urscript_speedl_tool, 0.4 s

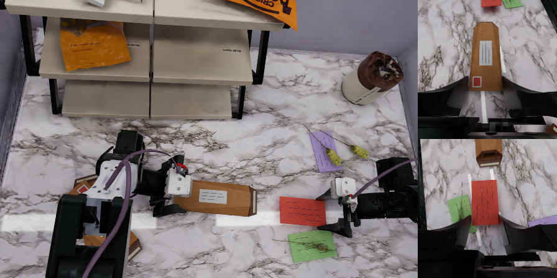R 404 812 132, -78 62 4, 10 7 99, 67. L 66 840 173, 91 40 -6, -7 0 -100, 80. Camera 858, 14 92 35, 99 -15 0

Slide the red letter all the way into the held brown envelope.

speedl(in_tool([-0.002, 0.000, -0.002, 0.00, -0.01, 0.00]), a=5) # right
rq_move(117) # right
speedl(in_tool([0.000, 0.000, 0.000, 0.00, 0.00, 0.00]), a=5) # left
rq_move(91) # left
